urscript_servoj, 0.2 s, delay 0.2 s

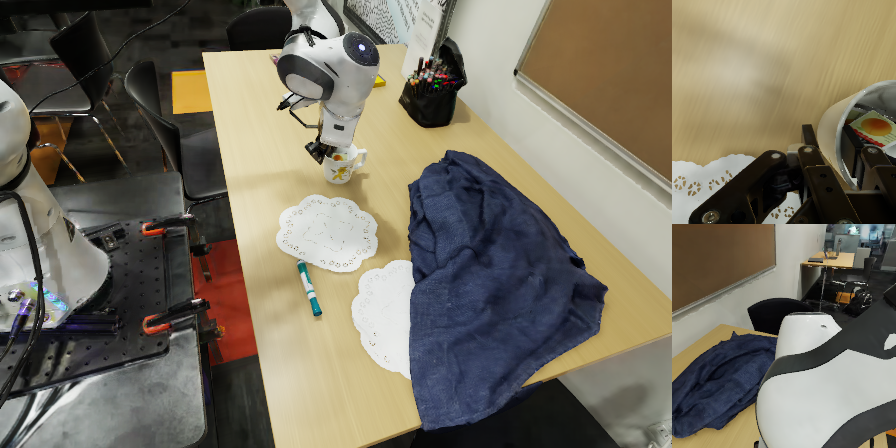R joints 44 38 -25 -116 65 141 36, 546 235 90, -1 37 -93, 93 34 12, 24. Camera 274 -465 654, 29 62 -73, 94 -34 8
servoj([0.7630, 0.6641, -0.4436, -2.0286, 1.1325, 2.4527, 0.6328])
rq_move(185)

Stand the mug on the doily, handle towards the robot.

servoj([0.7524, 0.6907, -0.4316, -2.0044, 1.1606, 2.4678, 0.6059])
rq_move(255)
